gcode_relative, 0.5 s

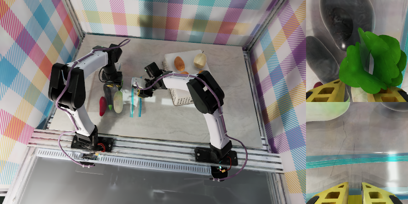R 310 114 16, 0 65 -76, 100 6 6, 14. L 309 242 76, 2 0 -100, 8 -100 0, 25. Camera -185 3 860, 47 3 -88, 10 -100 2

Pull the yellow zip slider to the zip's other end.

T1 G91 G1 X-75.8 Y-6.2 Z-1.1 A-0.6 B-0.1 C-0.2 S0.0
T2 G91 G1 X0.0 Y0.0 Z0.0 A0.0 B0.0 C0.0 S24.0
